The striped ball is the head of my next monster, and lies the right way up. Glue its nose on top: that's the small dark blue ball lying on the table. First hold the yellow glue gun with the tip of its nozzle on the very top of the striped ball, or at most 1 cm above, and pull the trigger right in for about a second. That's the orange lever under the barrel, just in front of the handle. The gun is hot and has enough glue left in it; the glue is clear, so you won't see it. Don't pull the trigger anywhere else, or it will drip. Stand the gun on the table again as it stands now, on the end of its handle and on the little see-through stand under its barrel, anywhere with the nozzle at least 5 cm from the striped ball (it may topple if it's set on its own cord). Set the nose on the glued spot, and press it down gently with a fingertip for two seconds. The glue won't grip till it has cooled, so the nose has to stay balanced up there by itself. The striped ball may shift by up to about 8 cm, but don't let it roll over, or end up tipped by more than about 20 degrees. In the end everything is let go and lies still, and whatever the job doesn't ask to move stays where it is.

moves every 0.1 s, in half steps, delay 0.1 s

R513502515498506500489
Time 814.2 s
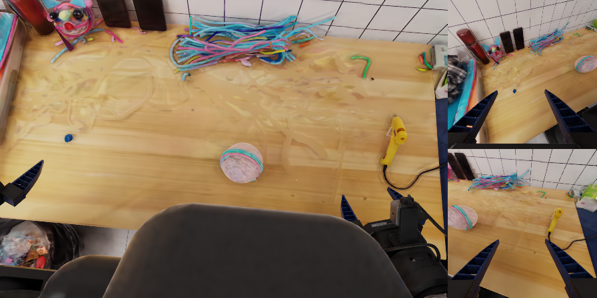C576 R578697273485559579599501517102e570629158 L396668290536558573589503454102e405644186

R525502530498512500489
R548500560496522498482
R567502580494532499487
R575496600496536498481
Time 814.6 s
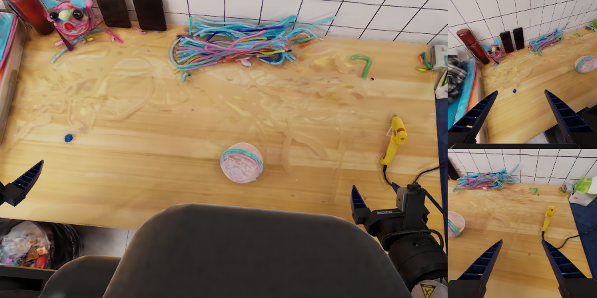C576 R586699280496563577600502504084e569637165 L396668290536558573589503454102e405644186

R575498602496536500487
R573496600496534500485e516566611
R573498598496534500491e528548614
R553498576496524498495
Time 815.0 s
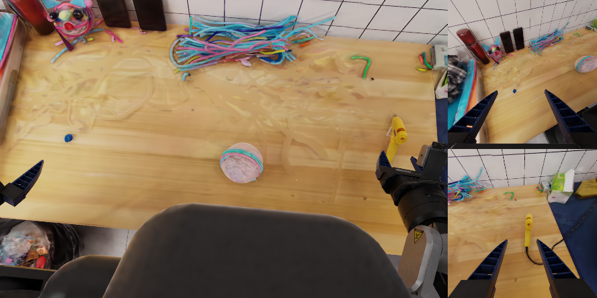C576 R602700298516567572597501477063e568652184 L396668290536558573589503454102e405644186

R531498555498514500500
R514498527500508500500
R505498510e509498507
Re510496497
